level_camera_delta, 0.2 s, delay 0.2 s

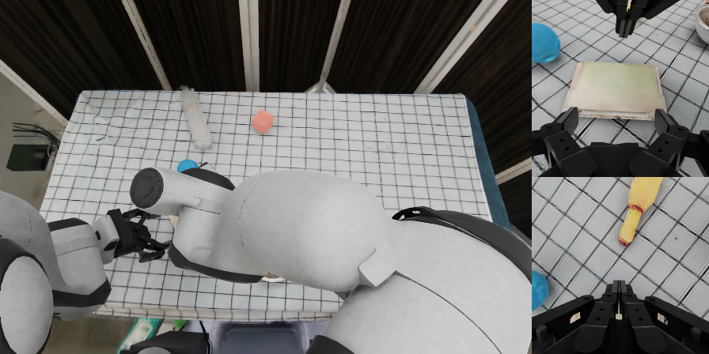R -149 764 241, 15 96 23, 54 11 -83, 1. L -271 788 174, 64 66 40, 54 -1 -84, 85. Camera 830, 1 92 38, 100 -1 0

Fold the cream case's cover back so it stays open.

R489533503500499502499 L499517503501501501500
